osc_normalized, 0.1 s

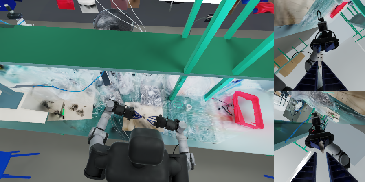R 346 -69 173, 26 96 -8, -80 17 -57, 22. L 350 -3 182, -13 -96 -23, 70 -25 66, 11. Camera 7 21 1367, 45 2 -89, 9 -100 2

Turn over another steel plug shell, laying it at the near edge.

[-0.020, -0.047, -0.024, -0.064, 0.093, -0.011, 0.57, -0.028, 0.018, -0.068, 0.092, -0.059, -0.010, 1.00]
